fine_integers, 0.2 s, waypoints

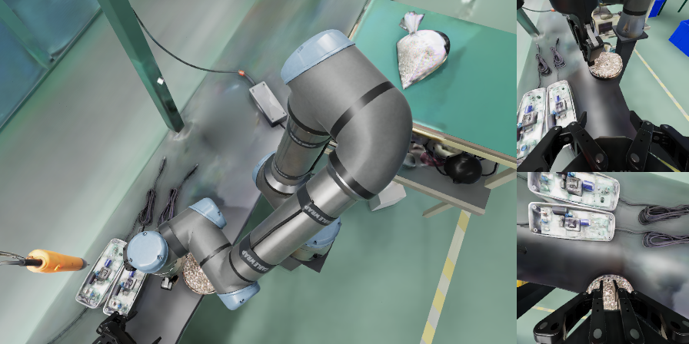R 272 -61 77, 0 0 -100, 25 -97 0, 22. L 264 106 84, -15 -55 -82, -96 27 0, 87. Camera 49 -90 1073, 15 -29 -95, -89 -46 0
27196,-6131,7685,-31130,-4024,-33,2172,26401,10588,8414,15835,-20786,5002,8708

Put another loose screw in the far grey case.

26934,-6368,7521,-31218,-4065,10,2219,26386,10568,8390,15844,-20776,4986,8709
